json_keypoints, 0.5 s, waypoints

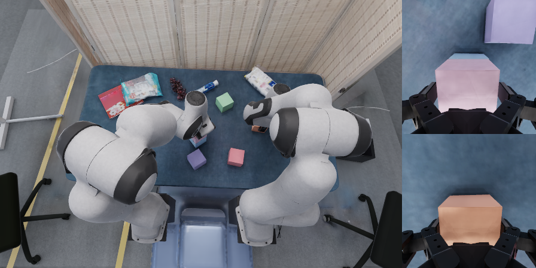R 445 -301 46, 0 0 -100, -99 14 0, 73. L 359 37 113, 0 0 -100, -61 80 0, 85. Camera -39 12 1123, 36 0 -93, 3 -100 0
{"right": {"points": [445.1, -301.6, 166.3, 491.1, -307.9, 46.2, 398.8, -294.9, 46.4]}, "left": {"points": [358.2, 36.8, 233.0, 326.8, 78.7, 112.9, 390.4, -4.9, 113.1]}}

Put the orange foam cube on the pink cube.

{"right": {"points": [443.0, -289.9, 194.8, 465.7, -292.3, 74.8, 420.1, -287.1, 74.9]}, "left": {"points": [355.3, 54.1, 291.3, 323.8, 95.9, 171.2, 387.6, 12.5, 171.3]}}
